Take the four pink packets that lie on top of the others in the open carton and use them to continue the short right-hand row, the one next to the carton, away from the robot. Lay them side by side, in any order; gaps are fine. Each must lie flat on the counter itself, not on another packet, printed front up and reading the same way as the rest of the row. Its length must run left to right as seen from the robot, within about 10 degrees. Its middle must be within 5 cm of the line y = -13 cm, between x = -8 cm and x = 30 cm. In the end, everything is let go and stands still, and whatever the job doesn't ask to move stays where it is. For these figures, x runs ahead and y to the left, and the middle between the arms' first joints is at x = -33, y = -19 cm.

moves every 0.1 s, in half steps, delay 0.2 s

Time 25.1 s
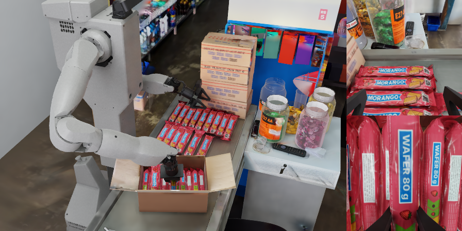C534 R505811574508595530600492499022e406714530 L554789702588537470467501406089e403778750

R510354492503500497500e468462493
R507388508503502497500
R507420519501504497500
R541452549500506489500
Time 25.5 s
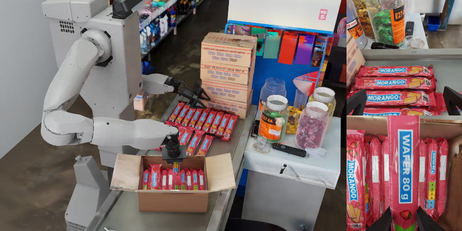C534 R508783573510594531599490499021e402706529 L554789702588537470467501406089e403778750

R572470576499508481500
R593488598500510477500
R594494613500508477500
R598496611500510477500
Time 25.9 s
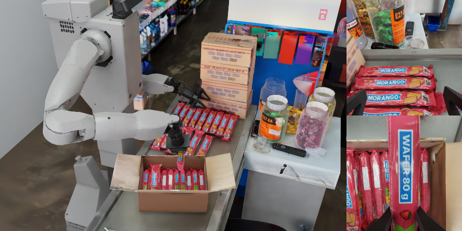C534 R517775582520594529598482492021e405707529 L554789702588537470467501406089e403778750

R597496614500510477500e587576534
R598496611500510477500e590582544
R597502616500510477500
R596508623500510477500e599578562
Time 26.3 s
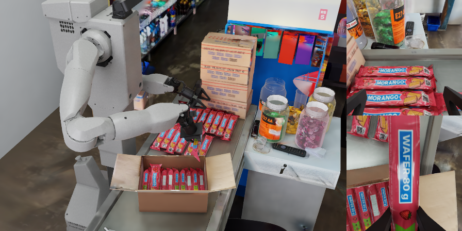C534 R536773601538589525592465484021e422718533 L554789702588537470467501406089e403778750

R608498621499512475500e603578573
R609506624499514473500e604584586
R615518629498514471500e605588600
R605556624496514472500e586596609
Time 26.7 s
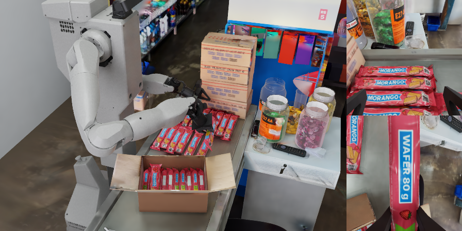C534 R553775619552583521585452478021e437731543 L554789702588537470467501406089e403778750

R594594617493512475500e571602619
R570632598491510480500e545604618
R548662585491508486500e523602615
R525668563492506495500e503592601
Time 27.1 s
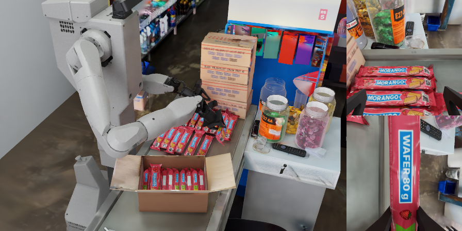C534 R571784635567573512573437474021e449747560 L554789702588537470467501406089e403778750

R507658544494504500500e492574584
R498606524
R501558508
R512510493
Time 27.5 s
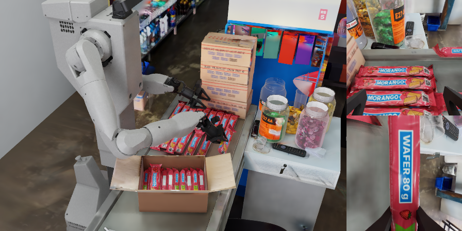C534 R573813644569572506571435475021e450760574 L554789702588537470467501406089e403778750

R512492493
R506492498
R504492501
R504492501
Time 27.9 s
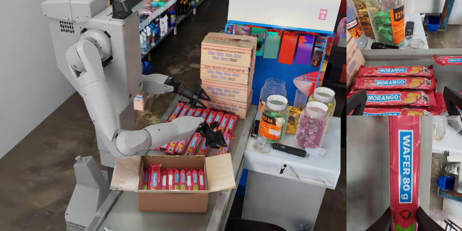C534 R574818643569573505571435475021e449762577 L554789702588537470467501406089e403778750

R504492501
R504494501
R502496499
hold
hold
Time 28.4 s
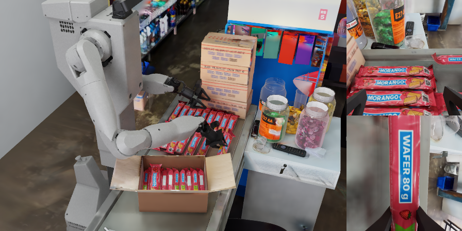C534 R574817643569572505571434475021e450762577 L554789702588537470467501406089e403778750

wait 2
R504516499500502500500
R508530499
R508538504
R500542506
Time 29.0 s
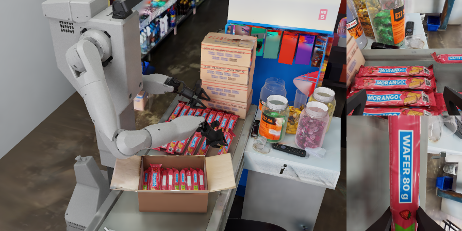C534 R575817643570571505570433474021e450762577 L554789702588537470467501406089e403778750

R498532505
R498522505e491516516
R493514505500500500514e488514513
R489508506500500500512
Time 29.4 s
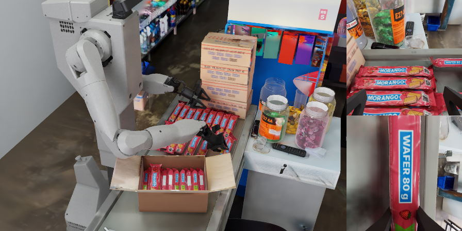C534 R576824642570572505570433474021e450764580 L554789702588537470467501406089e403778750

R479508512501500502515
R474506511501500502509
R466502512501500502508
R460498512
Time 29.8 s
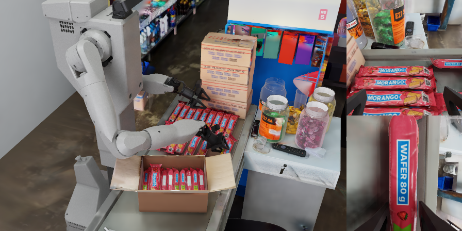C534 R575823644571571505569433474037e448765581 L554789702588537470467501406089e403778750

R451468501503498509500
R447438494511496517500e474484458
R435426462512492521506e458470432
R429430432511490517506
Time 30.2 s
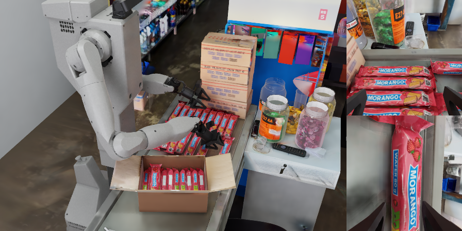C534 R567819648567574509573437474043e444765577 L554789702588537470467501406089e403778750

R404452411509488524508
R394460400510486526506
R390454395511486526509e411430401
R384446391512484528506e403422403
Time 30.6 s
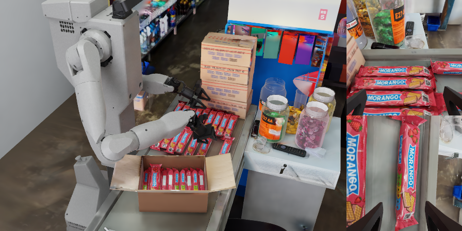C534 R554805638556580519582449475051e436757563 L554789702588537470467501406089e403778750

R374444388513484529509e398412405
R370450388511484530506e396406412
R398464413509488524500e419426436
R396468412506488523500e417424443
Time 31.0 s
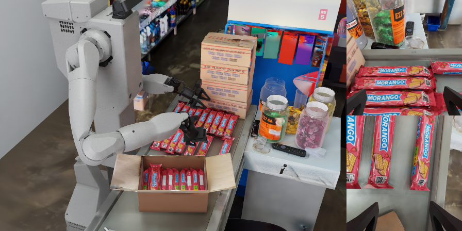C534 R538796622543585529590462479062e423746549 L554789702588537470467501406089e403778750

R430482436504492516500
R426488436502492516500
R443496461503494514500
R430496447502494516505
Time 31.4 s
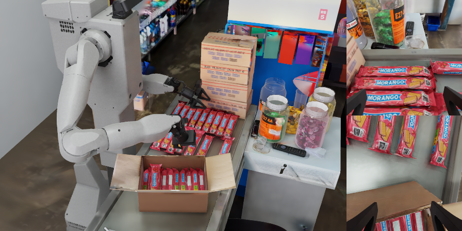C534 R521790607529588536596474485063e409732539 L554789702588537470467501406089e403778750

R449498455500498511505
R433500437498496513500
R448502455500496511500
R428504443501494515500
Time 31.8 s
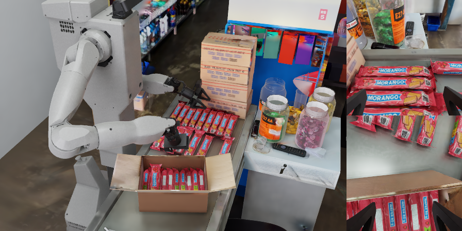C534 R512788600522590538598481489067e402725535 L554789702588537470467501406089e403778750

R407504419499494520500
R389508404497492522500
R390508397495494521500
R418530426493496517496
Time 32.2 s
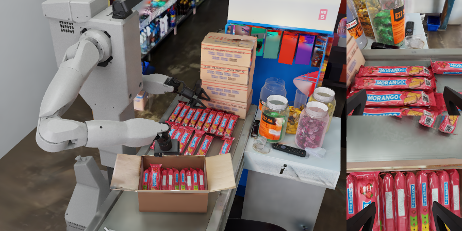C534 R498788589512591539599489495067e393715532 L554789702588537470467501406089e403778750

R441554449492498513500
R469562484496500508493
R485556499498500505500
R497530503
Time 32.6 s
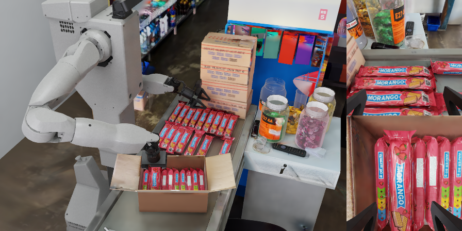C534 R484794574502594534600499497063e384704530 L554789702588537470467501406089e403778750

R498512505
R496504501
R496504499
R496504499
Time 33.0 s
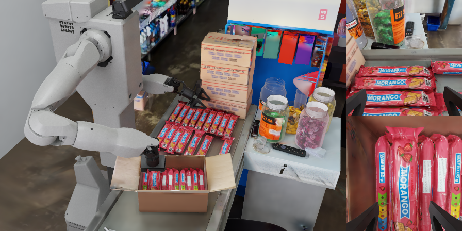C534 R483799575501594534600500498059e385708531 L554789702588537470467501406089e403778750

R496502499
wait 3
R498528494
R501554491502502499500
R498560490
R497552503
R501540502
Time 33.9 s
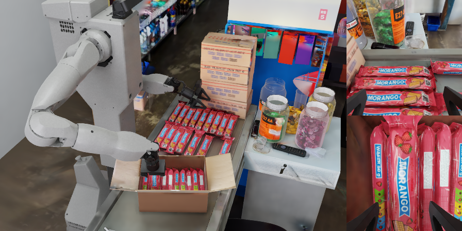C534 R483805572502594533600499496059e386709531 L554789702588537470467501406089e403778750

R500536500
R502532499
R498532501
R499524504500500500494
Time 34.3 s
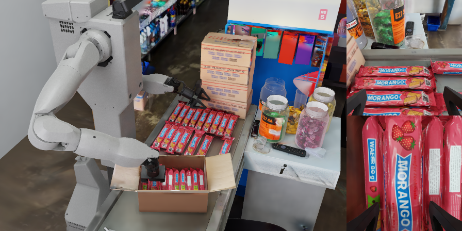C534 R483812572502594534600499497059e387714532 L554789702588537470467501406089e403778750

R499518504500500500494
R499510504500500500473
R501506502500500500476
R501502502500500500488
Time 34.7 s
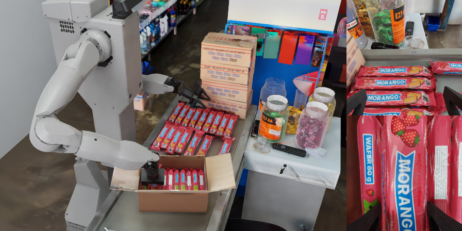C534 R483816572502594534600500497047e388716533 L554789702588537470467501406089e403778750

R499502503500500500493
R501502502500500500493
R501502502500500500493
R499478503
R499454503
R500410500503500501490
R504372492
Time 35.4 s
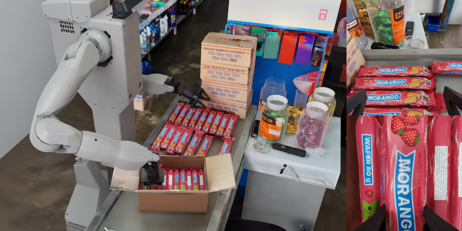C534 R483815573501594534600500497038e387715533 L554789702588537470467501406089e403778750

R510352486501500496490
R504352488
R507380502502502499490
R517402513
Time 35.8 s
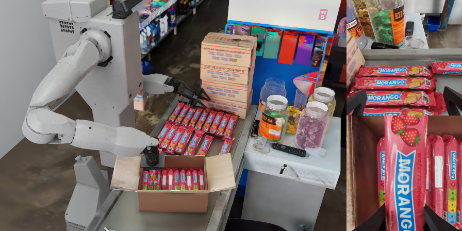C534 R483788573501593537600500497038e384703530 L554789702588537470467501406089e403778750

R545442541502506499490
R538476541
R553490557506504498490
R537494542
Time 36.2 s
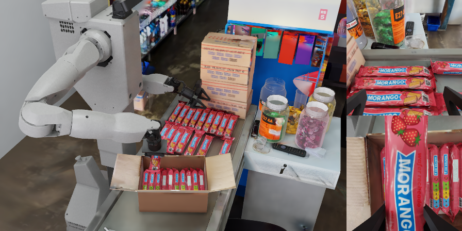C534 R489775577503593537600500493038e385701530 L554789702588537470467501406089e403778750

R549494548501506497490e542568510
R549494546501506497490e541566513
R555502563504508501490e556578518
R542508563505504502490
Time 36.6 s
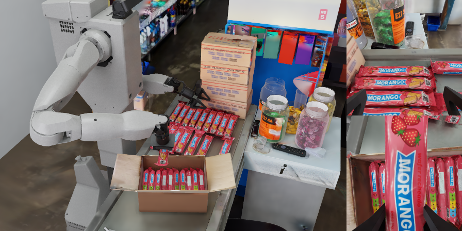C534 R497774584505593537599499490038e392710530 L554789702588537470467501406089e403778750

R557500564504504499490
R552494549502506499490
R577490566503510497490
R592492590503510497490
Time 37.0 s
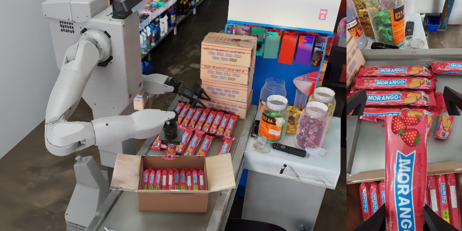C534 R505776596505592539599501486038e403723534 L554789702588537470467501406089e403778750

R609492614506512498490e627588558
R620492627506512498490e640586570
R631494631506514498490e649580582
R637514637503516497490e654578595
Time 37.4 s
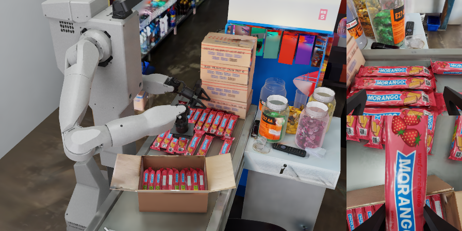C534 R521776610509592539598500478038e420735541 L554789702588537470467501406089e403778750

R642534646502514499490e655578612
R638568646498512501490e647578623
R637596644496512501490e638578633
R631622639494510502490e627576643
